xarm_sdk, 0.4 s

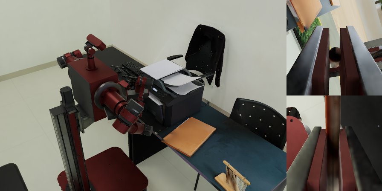R 350 50 184, 18 37 -91, 90 -43 0, 5. L 372 100 198, 16 -97 -18, -34 -22 91, 5. Camera -544 -1269 1334, 48 67 -56, 81 -59 0
right.set_servo_cartesian([350.2, 50.1, 184.2, -179.9, -24.2, 64.5])
right.set_gripper_position(49)
left.set_servo_cartesian([371.5, 100.4, 197.7, 101.0, -21.4, 5.3])
left.set_gripper_position(47)

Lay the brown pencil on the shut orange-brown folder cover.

right.set_servo_cartesian([346.6, 31.9, 183.7, -179.7, -24.0, 64.1])
right.set_gripper_position(0)
left.set_servo_cartesian([378.1, 118.7, 205.8, 101.0, -21.4, 5.3])
left.set_gripper_position(213)
